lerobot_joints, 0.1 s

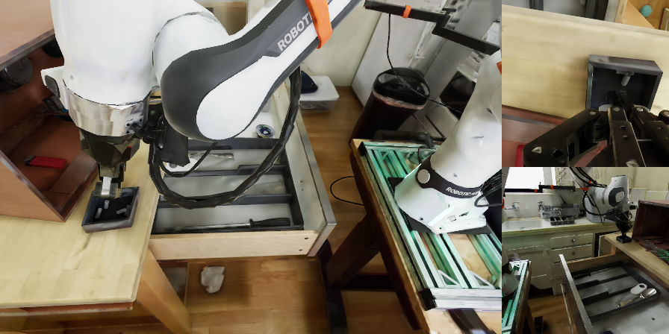R joints -16 30 29 -101 -23 144 12, 719 133 51, 30 6 -95, -21 98 0, 6. Camera 494 381 414, -3 -67 -74, -100 -2 6
{"j1.pos": -15.9, "j2.pos": 30.1, "j3.pos": 29.3, "j4.pos": -101.4, "j5.pos": -22.9, "j6.pos": 144.0, "j7.pos": 12.4, "grip.pos": 7}

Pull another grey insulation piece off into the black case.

{"j1.pos": -15.6, "j2.pos": 30.9, "j3.pos": 28.8, "j4.pos": -101.9, "j5.pos": -23.7, "j6.pos": 145.2, "j7.pos": 12.9, "grip.pos": 0}
